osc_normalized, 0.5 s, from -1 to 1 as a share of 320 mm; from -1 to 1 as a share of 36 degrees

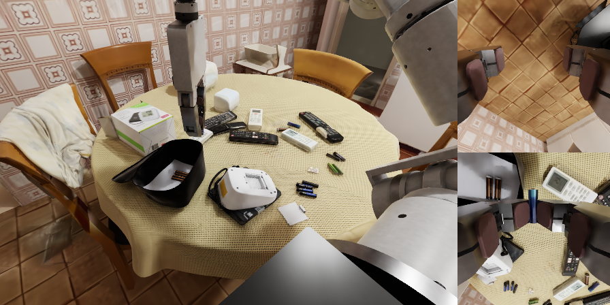R 516 -285 104, 3 1 -100, 69 -73 2, 17. L 439 433 -68, -8 -3 -100, -67 -74 7, 102. Base. Head -38 39. Camera 44 -36 451, 62 -48 -63, -61 -79 0

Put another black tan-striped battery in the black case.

[-0.034, 0.084, 0.004, 0.009, 0.007, -0.082, 0.68, 0.000, 0.000, 0.000, 0.000, 0.000, 0.000, -1.00, 0.000, 0.000, 0.000, 0.000, 0.000]
